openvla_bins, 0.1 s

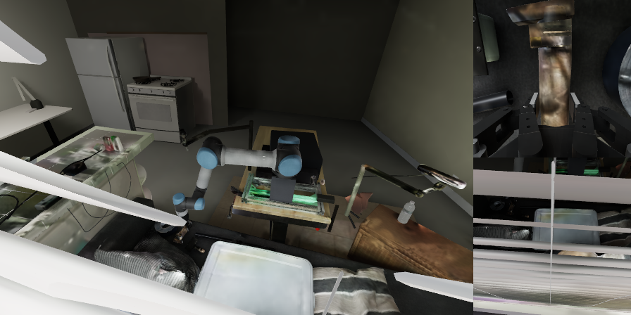R -354 489 1575, 3 82 57, -89 -24 39, 37. Camera 990, 0 -85 -53

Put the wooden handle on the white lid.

128 128 128 128 128 128 1
